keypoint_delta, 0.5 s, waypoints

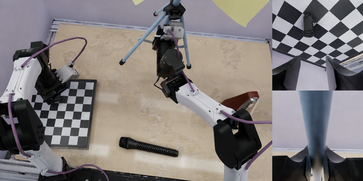R 98 633 532, 2 -17 99, 99 11 0, 17. L -355 815 335, -3 100 -3, 61 -1 -79, 45. Camera 918, 0 91 41, 100 0 0

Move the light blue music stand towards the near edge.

R490586508525506501491503499 L500500500500500500500500500
